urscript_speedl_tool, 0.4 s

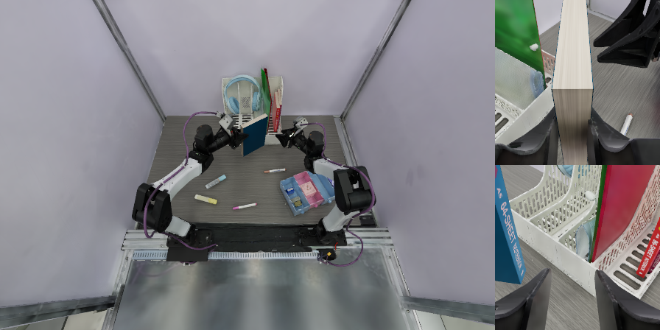R 139 752 615, -68 0 74, 74 3 68, 37. L -32 673 554, 82 3 57, 57 -3 -82, 19. Camera 966, -3 86 50, 100 3 0

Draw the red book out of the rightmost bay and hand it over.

speedl(in_tool([-0.067, 0.051, 0.067, -0.67, 0.01, -0.03]), a=5) # right
rq_move(163) # right
speedl(in_tool([0.003, -0.016, 0.020, 0.70, 0.01, 0.02]), a=5) # left
rq_move(255) # left
